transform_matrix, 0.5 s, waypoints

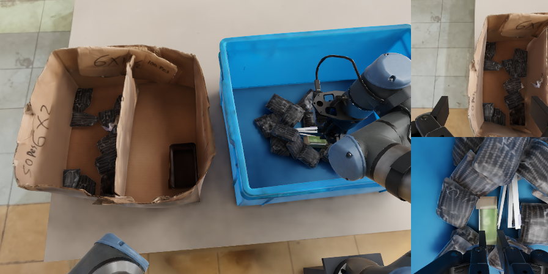R 408 -322 88, 0 0 -100, 99 -12 0, 15. L 371 417 425, 48 2 -88, 0 -100 -2, 88. Camera 117 77 836, 38 -7 -92, -8 -100 4
right matrix: 0.119 0.993 0.001 0.408 0.993 -0.119 0.001 -0.322 0.001 0.001 -1.000 0.088; gripper: 0.015
left matrix: 0.879 0.003 0.477 0.371 -0.008 -1.000 0.022 0.417 0.477 -0.023 -0.879 0.425; gripper: 0.088

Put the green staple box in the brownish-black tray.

right matrix: 0.117 0.993 -0.029 0.409 0.993 -0.117 0.003 -0.321 -0.001 -0.029 -1.000 0.076; gripper: 0.033
